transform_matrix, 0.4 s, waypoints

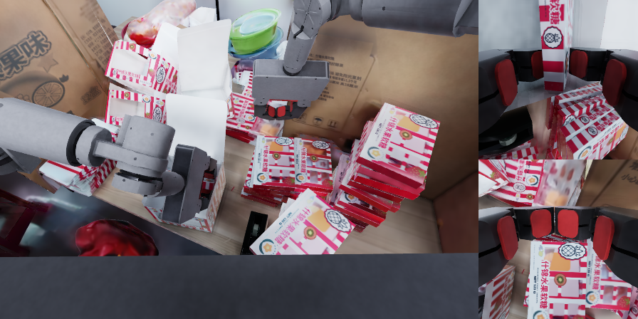R 720 -125 235, 40 -3 -91, -8 -100 -1, 1. L 525 108 114, 49 -11 -86, 83 -24 50, 4. Base. Head 0 54. Camera 137 0 801, 58 1 -82, -1 -100 -1
right matrix: 0.911 -0.081 0.404 0.720 -0.076 -0.997 -0.028 -0.125 0.405 -0.005 -0.914 0.235; gripper: 0.001
left matrix: 0.265 0.829 0.492 0.525 0.964 -0.241 -0.114 0.108 0.024 0.504 -0.863 0.114; gripper: 0.004
base: 0.000 0.000 0.000
head: 0.000 0.948

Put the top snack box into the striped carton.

right matrix: 0.910 -0.082 0.406 0.720 -0.077 -0.997 -0.029 -0.125 0.407 -0.005 -0.914 0.235; gripper: 0.000
left matrix: 0.265 0.824 0.500 0.527 0.964 -0.240 -0.115 0.109 0.025 0.513 -0.858 0.103; gripper: 0.000
head: 0.000 0.947
